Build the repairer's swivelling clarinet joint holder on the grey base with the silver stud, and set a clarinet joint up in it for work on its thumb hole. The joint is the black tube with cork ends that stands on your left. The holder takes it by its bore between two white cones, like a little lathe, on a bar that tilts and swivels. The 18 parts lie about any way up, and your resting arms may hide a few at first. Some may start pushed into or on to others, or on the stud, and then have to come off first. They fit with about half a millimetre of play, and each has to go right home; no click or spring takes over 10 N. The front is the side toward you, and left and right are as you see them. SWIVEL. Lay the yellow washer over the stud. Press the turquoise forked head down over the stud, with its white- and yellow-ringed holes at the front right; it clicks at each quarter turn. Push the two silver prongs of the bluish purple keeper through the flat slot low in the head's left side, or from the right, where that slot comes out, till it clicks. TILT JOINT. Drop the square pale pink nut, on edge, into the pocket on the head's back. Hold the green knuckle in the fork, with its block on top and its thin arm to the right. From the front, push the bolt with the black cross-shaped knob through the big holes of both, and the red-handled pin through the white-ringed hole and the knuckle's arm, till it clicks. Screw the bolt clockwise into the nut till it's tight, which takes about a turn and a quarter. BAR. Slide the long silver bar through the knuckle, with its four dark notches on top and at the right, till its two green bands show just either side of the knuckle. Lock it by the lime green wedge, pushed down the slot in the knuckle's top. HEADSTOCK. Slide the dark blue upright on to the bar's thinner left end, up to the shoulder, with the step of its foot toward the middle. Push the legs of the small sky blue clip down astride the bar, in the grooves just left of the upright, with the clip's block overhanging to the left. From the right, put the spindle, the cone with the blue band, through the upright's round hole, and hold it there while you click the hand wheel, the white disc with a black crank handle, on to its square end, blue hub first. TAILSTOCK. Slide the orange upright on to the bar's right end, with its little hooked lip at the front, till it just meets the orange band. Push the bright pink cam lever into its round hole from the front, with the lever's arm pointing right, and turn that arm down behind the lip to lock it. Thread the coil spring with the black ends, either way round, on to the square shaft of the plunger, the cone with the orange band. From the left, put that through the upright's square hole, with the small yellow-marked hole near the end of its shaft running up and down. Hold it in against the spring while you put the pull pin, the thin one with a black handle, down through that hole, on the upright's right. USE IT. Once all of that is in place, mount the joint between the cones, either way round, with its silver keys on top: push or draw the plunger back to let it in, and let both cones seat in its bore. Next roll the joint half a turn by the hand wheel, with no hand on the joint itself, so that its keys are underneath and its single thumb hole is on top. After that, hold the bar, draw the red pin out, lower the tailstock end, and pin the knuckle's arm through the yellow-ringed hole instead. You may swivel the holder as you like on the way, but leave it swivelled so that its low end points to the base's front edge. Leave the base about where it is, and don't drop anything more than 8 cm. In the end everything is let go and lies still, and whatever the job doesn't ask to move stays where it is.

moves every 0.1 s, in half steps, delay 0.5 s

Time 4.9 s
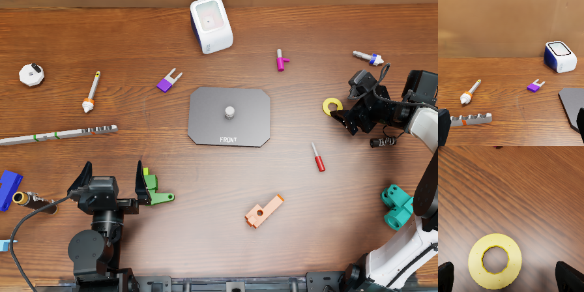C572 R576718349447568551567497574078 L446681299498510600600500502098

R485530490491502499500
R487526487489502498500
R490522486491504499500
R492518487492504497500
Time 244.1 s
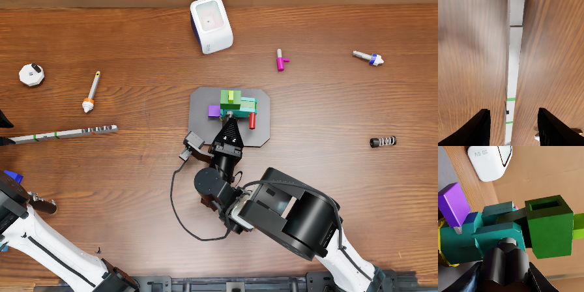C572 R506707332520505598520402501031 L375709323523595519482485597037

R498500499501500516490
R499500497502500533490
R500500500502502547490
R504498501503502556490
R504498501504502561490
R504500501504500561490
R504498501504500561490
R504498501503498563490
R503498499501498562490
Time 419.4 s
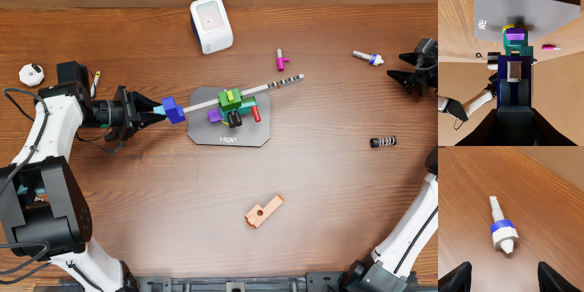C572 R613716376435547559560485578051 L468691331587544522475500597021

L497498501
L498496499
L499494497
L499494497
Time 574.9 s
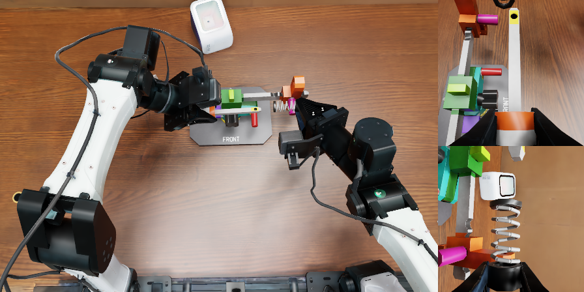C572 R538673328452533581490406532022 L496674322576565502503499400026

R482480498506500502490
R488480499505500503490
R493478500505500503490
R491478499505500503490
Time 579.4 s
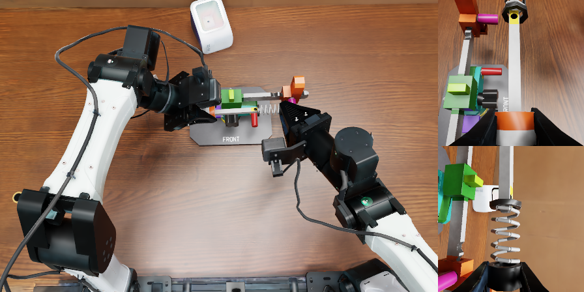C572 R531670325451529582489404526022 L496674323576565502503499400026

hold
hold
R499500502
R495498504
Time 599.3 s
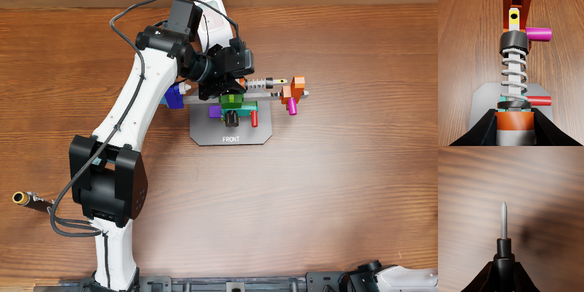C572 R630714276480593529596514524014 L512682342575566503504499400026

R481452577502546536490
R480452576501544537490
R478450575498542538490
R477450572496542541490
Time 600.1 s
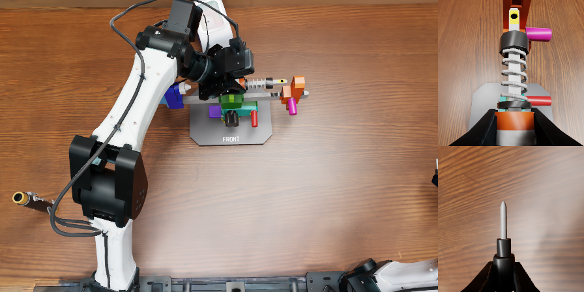C572 R620704298463584540587546483014 L512682342575566503504499400026

R466446564488536543490
R467448562486534541490
R465446561486532541490
R463446557483530542490
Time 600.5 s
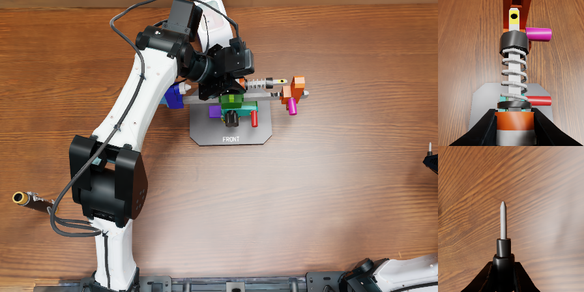C572 R614699307453578543571561466014 L512682342575566503504499400026

R462446556482530544490
R463446554481528542490
R461446553479528541490
R459444552477526540490
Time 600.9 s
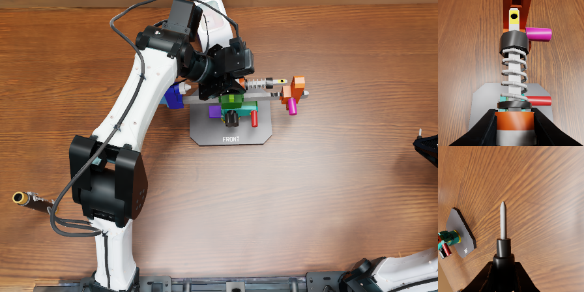C572 R607694315445571544551570450014 L512682342575566503504499400026

R457444548476524542490
R457444546475522541490
R458446544475522541490
R456446543473520540490
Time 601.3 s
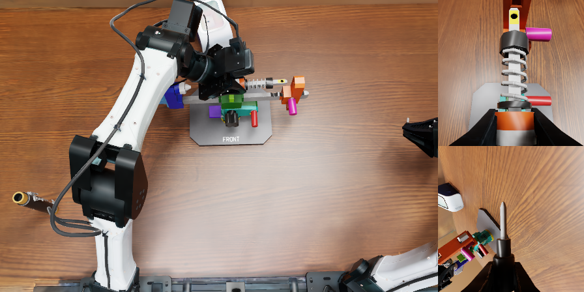C572 R599689322436563543528572436014 L512682342575566503504499400026

R455446542470520540490
R456446540468518539490
R455444537468518539490
R455444534468516539490
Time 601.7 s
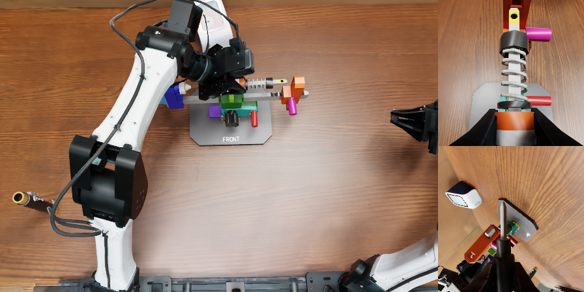C572 R590684327428556540507564424014 L512682342575566503504499400026

R453444533467514538490
R454444532465514537490 L503498499
R454446532465512537490 L506498499503500502490
R452446528464512536490 L508498498
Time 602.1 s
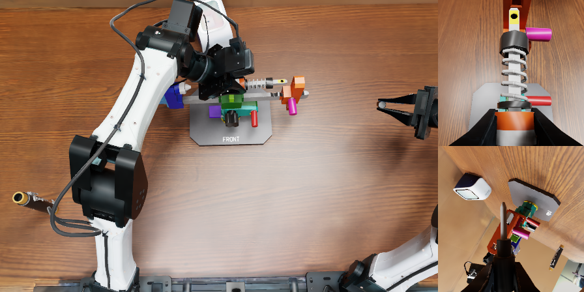C572 R582679332421548537490549414014 L512682342575566503504499400026

R455450527466510532490 L509496497505498503490
R468456522473508525490 L505496496
R474466521481506521490 L500498493
R476474520487506515490 L498498492
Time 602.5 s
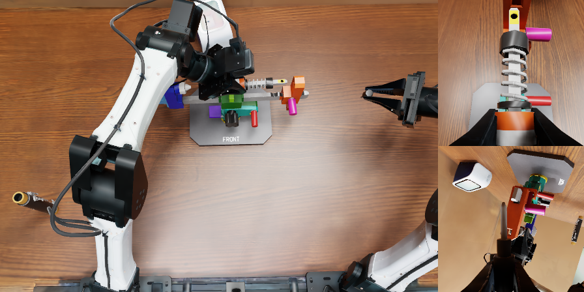C572 R573673335415540533478529407014 L512682342575566503504500400025

R476478520492504512490 L500496490501496503490
R478478514492504512490 L500496490
R487480508494504508490 L496496488
R489482505498504506490 L495490489
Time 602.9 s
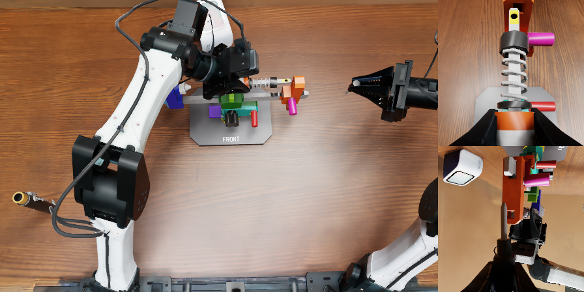C572 R566669337410534529472507404014 L514682343575566504503503400026

R487482505 L493490488
R482478502 L493488488
R480472501 L496486492
R487466498 L498482496
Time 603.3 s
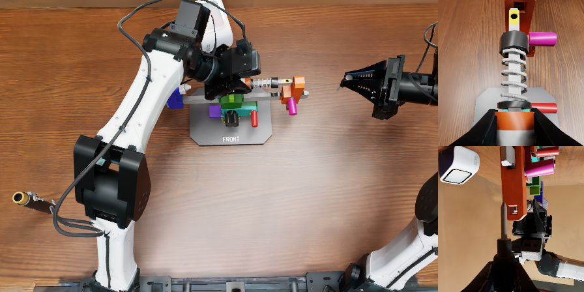C572 R562668340409531528470500405014 L515683343575566505504503400026

R493464495 L499488497
R498466496506500502490
R497466498509500501490 L499504497
R498466499512500501490 L501504498
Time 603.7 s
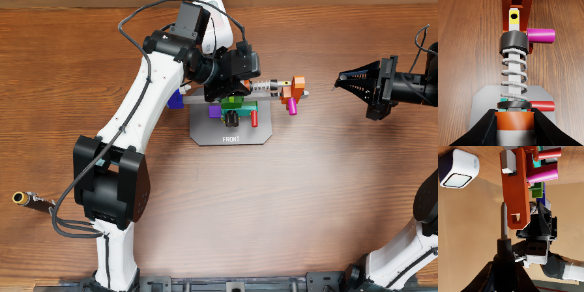C572 R560671341409531528469498405014 L514683342574567504505502400026

R498466499512500501490
R498470499509500501490
R500478500507500500490
R501488503
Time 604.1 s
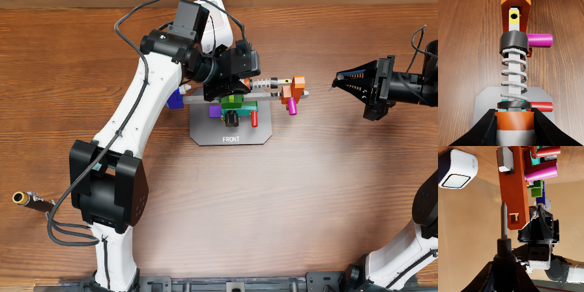C572 R559671341409531528469496405014 L514681342574567506505503400026

R502492504
R501492503
R501494503
R502496501
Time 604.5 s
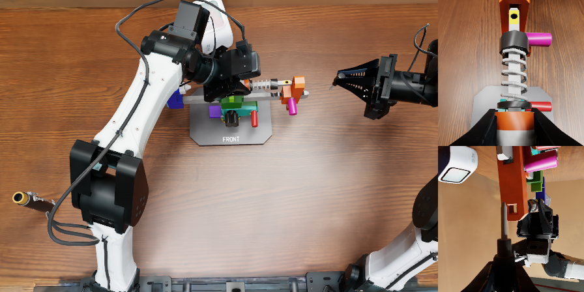C572 R559668341409529529469498405014 L514682342574567505505503400026

hold
hold
hold
hold
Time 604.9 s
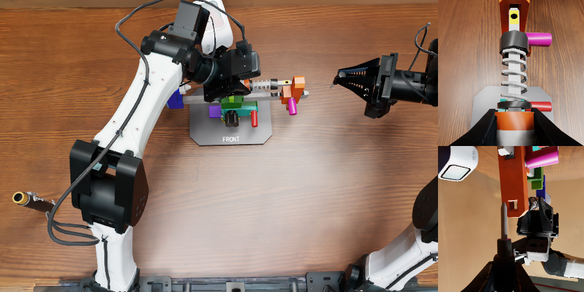C572 R559667341409529529469499405014 L514682342574567505505503400026

L500500500503500502490
L500500500504502505490
hold
L499498497
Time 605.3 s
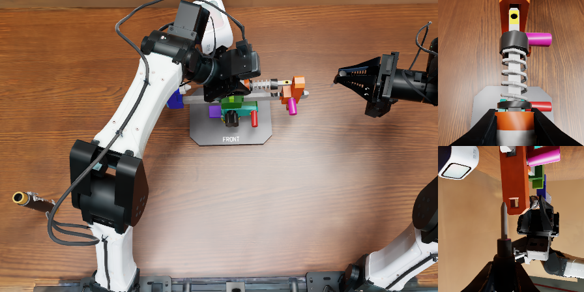C572 R559666341409529530469500405014 L514682342574567505505503400026

L501496498
L504496498
L506494499
L507494500
L506494502
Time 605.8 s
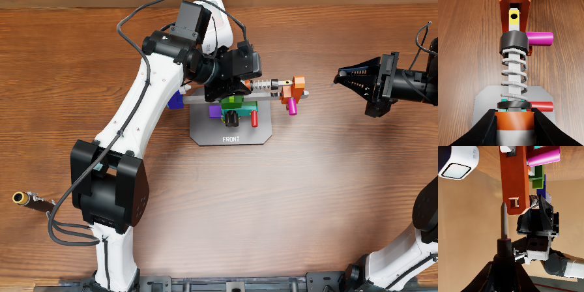C572 R559666341409529530469500405014 L514682342573568506505504400026

L505494503
L507492505
L507492505
L509492504
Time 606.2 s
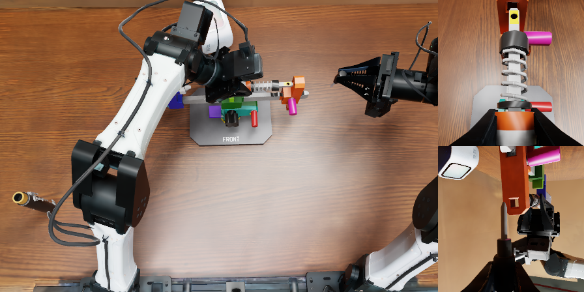C572 R559666341409529530469500405014 L515682341573569506504504400026

L511492505
L514490505
L515490506
L517490507
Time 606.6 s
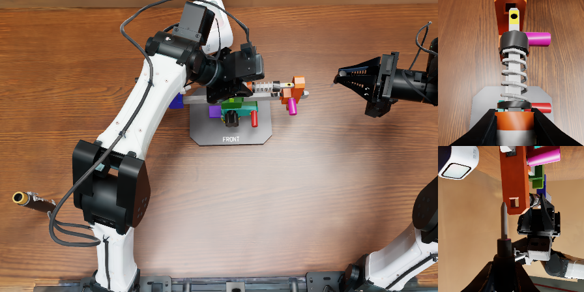C572 R559666341409529530469500405014 L516682341572569505504504400026

L518492510
L516492509
L512496508
L510498507
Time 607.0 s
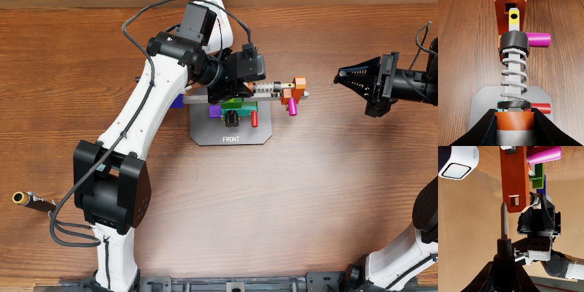C572 R559666341409529530469500405014 L516683341572570506504503400026

L510498507
L510498507
L510500507
L509502504
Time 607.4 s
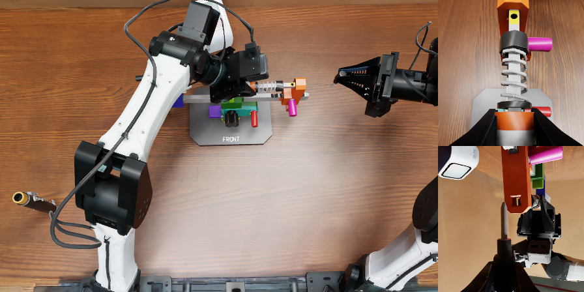C572 R559666341409529530469500405014 L517682341571570506505504400025

L509502501
L506502499
hold
L498502503
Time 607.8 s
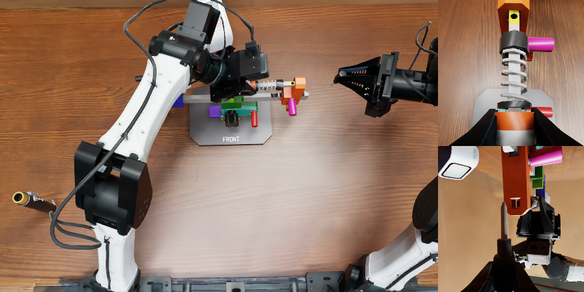C572 R559666341409529530469500405014 L517681341571570507505505400026

L496502502
L496502502
hold
hold
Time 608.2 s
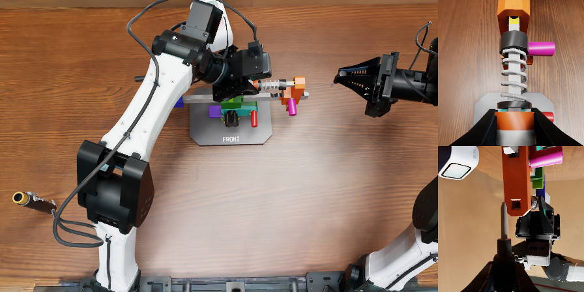C572 R559666341409529530469500405014 L519681341572569506504505400026

L504500501
L512500501500502500490
L513498502500504500490
L516498499
L518498495
L516498494
L516498494
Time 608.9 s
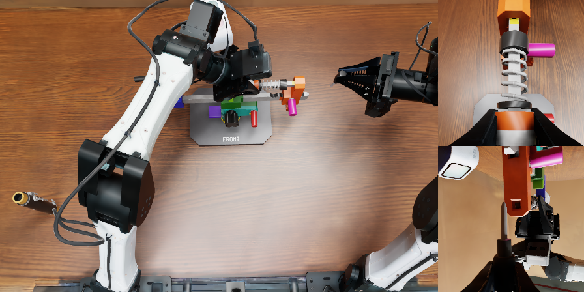C572 R559666341409529530469500405014 L519681342573568506504505400026

L517500497499500504490
L517502497
L517504497500500507490
L515506496500500510490
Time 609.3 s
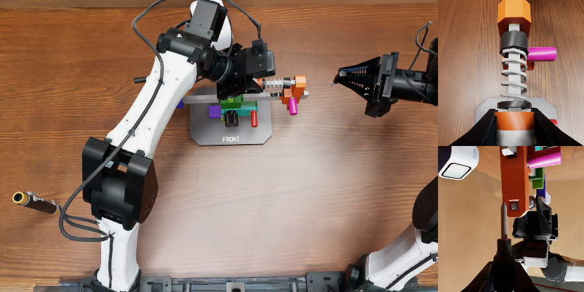C572 R559666341409529530469500405014 L521681342573568505502505400026

L511506498499500509490
L513506495499500509490
L517504492499500509490
L516506491499502509490
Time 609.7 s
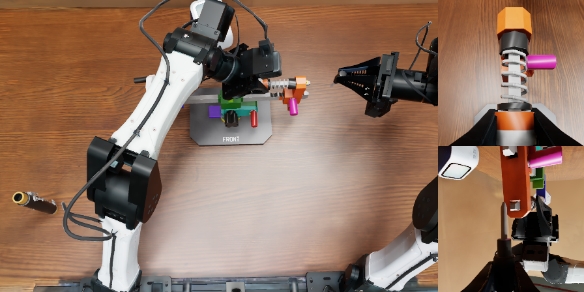C572 R559666341409529530469500405014 L524681342573568505501505400025

L520506489498502506490
L522504489
L525502488499504504490
L523502487
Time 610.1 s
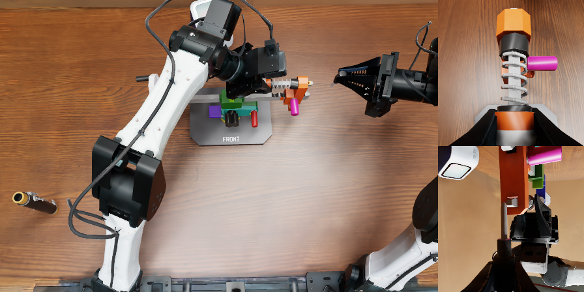C572 R559666341409529530469500405014 L526681342570571505502505400026

L525500485
L526498484498506499490
L528498483497506498490
L530498481497506498490
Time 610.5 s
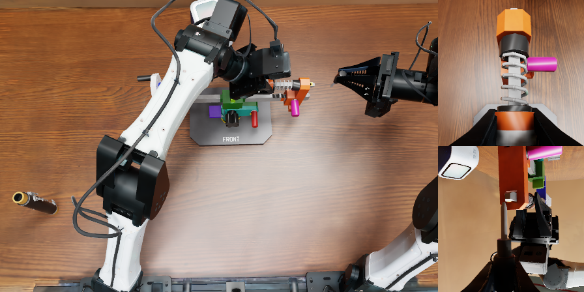C572 R559666341409529530469500405014 L527682342568573505502505400026

L534496479498506496490
L532496478498506496490
L528496480498506496490
L524494483498506496490
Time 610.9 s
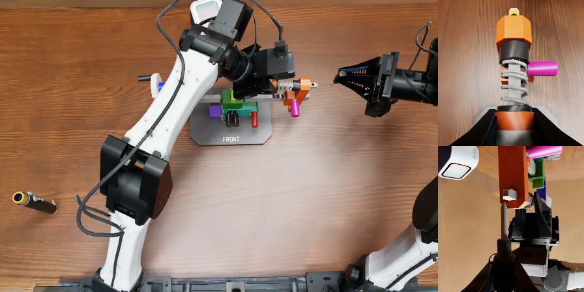C572 R559666341409529530469500405014 L529682342567574505501506400026

L523494484498506496490
L523494484498506496490
L523494484498506496490
L520494485498506496490
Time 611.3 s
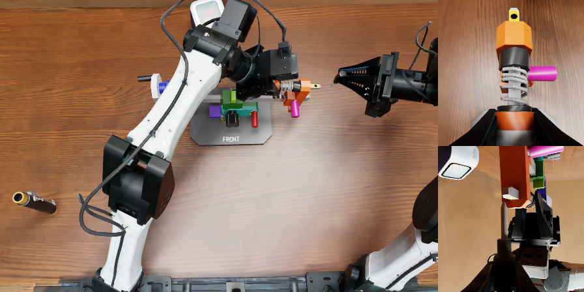C572 R559666341409529530469500405014 L530682342567574504501505400026

L516494487499506497490
L512494489
L508494491
L507494493
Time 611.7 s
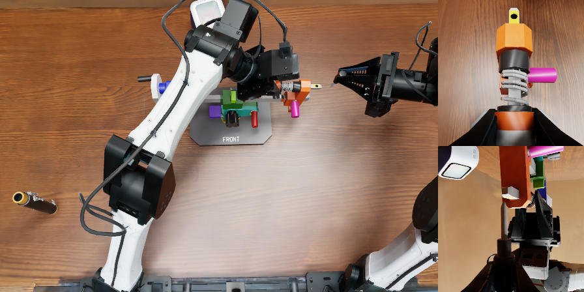C572 R559666341409529530469500405014 L531682342567574504501505400026

L507494493
L506494495
L503494495
L503494495
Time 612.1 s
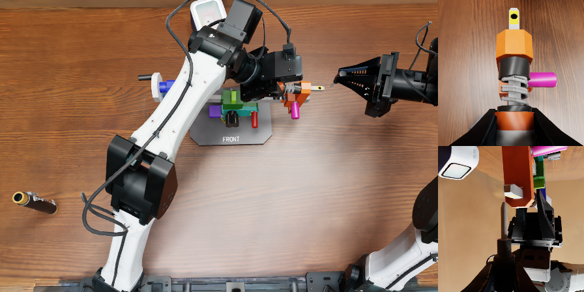C572 R559666341409529530469500405014 L532682341567574503500505400025

L503494495
L503494495
R493500500501500503490 L502494497
R487500498 L503494495
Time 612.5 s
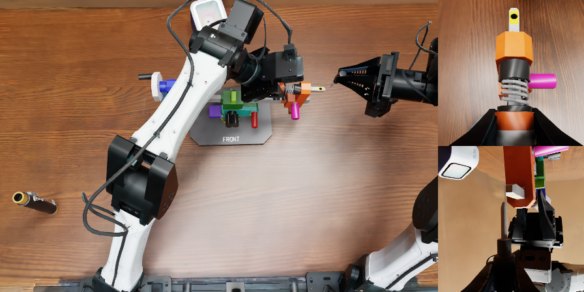C572 R559666341409529530469500405014 L532682340567574503499504400026

R482500495501500506490 L503494495
R475500487497500508490 L503494495
R475496483496500509490 L502494497
R475492483495500511490 L502494497
R474492482497498512490 L502494497
R475494483495498511490 L504496498
R480494484495498511490 L505494496
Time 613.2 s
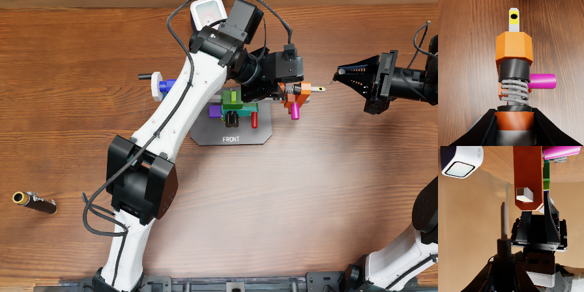C572 R558667343409529531469504405014 L532682340567574503499504400026

R486492485494498508490 L502494497
R489492485495498507490 L502494497
R489492485498498506490 L502494497
R490492486498498506490 L502494497
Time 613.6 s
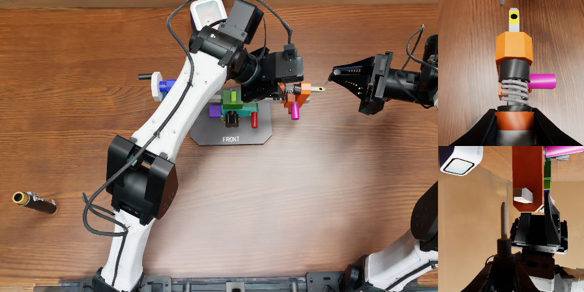C572 R556667342409527532468505405014 L532682340567574503499504400025

R492494487498498506490 L504494498
R495496494 L502494497
R496500495 L502496497
L504496498
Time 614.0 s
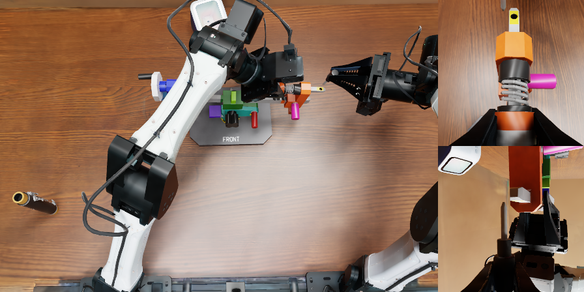C572 R555667342409526532468504405014 L532682340567574503499504400026

L502494497
L502494497
L502494497
R506502499 L504494498
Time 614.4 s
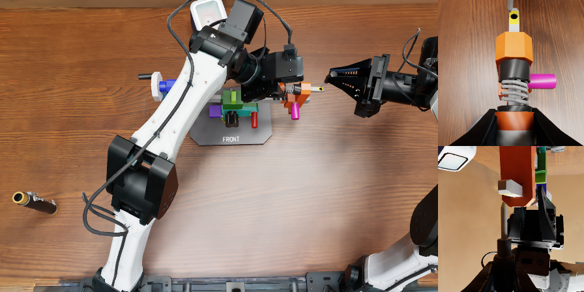C572 R554666341408524531469502405014 L532682340567574503499504400025

R508504498500502500490 L502496497
R509504501 L504494498
R508506503 L502496497
R505506503 L502494497
R501506503 L502496497
R501508503 L502496497
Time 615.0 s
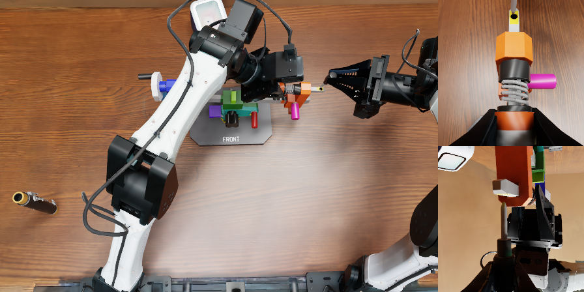C572 R554666340408524530469501405014 L532682340567574503499504400026

R503506502 L502496497
R503508502 L502496497
R503512502 L502496497
R502514504 L502494497
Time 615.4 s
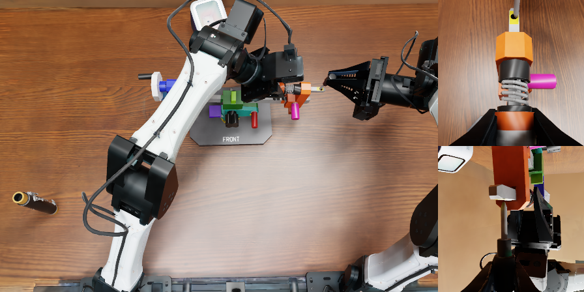C572 R554667340408523530469501405014 L532682340567574503499504400025

R502518504 L502496497
R502516504 L503494495
R503516502 L505494496
R503516502 L505494496
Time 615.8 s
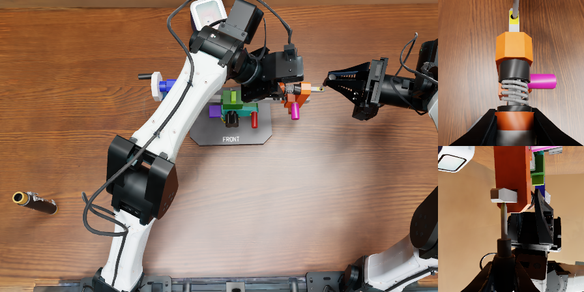C572 R554668340408523531469502405014 L532682340567574503499504400025

R503516502 L505494496
R503514502 L505494496
R503514502 L505494496
R503514502 L505494496
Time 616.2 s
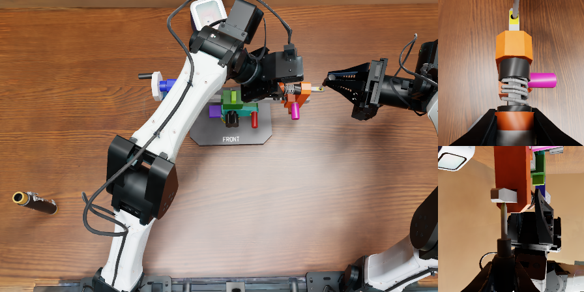C572 R554668340408522531469503405014 L532682340567574503500504400025

R503514502 L505494496
R503512502 L505492496
R503512502 L505492496
R503512502 L505492496
R502512504 L505492496
R503512502 L505492496
R503510502 L505492496
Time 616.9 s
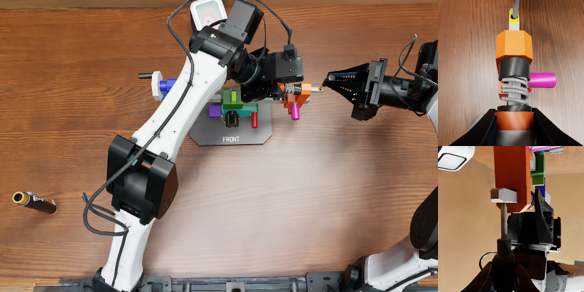C572 R554668340408522531469503405014 L532683340567574503500504400025

R502510504 L505492496
R502510504 L505492496
R502510504 L505492496
R501508503 L505492496
L505492496
R498486499 L501492498
R500484500 L501494498
R498484499 L501494498
R500484500 L501494498
R500484500 L501494498
R500484500 L501494498
